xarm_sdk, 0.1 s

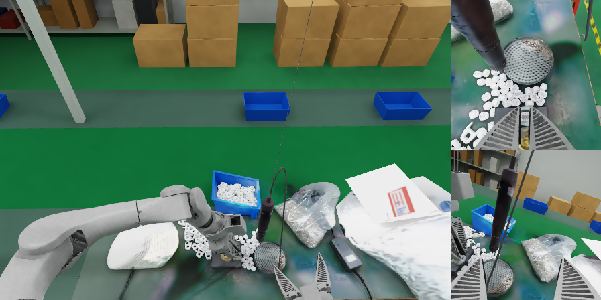R 357 -255 176, 92 1 -39, 13 -95 28, 119. L 451 -90 46, -1 -42 -91, -100 1 0, 13. Camera 33 -32 984, 70 -2 -72, -2 -100 1
right.set_servo_cartesian([356.9, -254.7, 175.6, 143.6, -61.4, 40.7])
right.set_gripper_position(842)
left.set_servo_cartesian([450.9, -90.0, 45.9, 179.8, -24.9, -90.8])
left.set_gripper_position(95)

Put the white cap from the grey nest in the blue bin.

left.set_servo_cartesian([450.1, -90.9, 54.0, 179.7, -24.9, -90.8])
left.set_gripper_position(55)
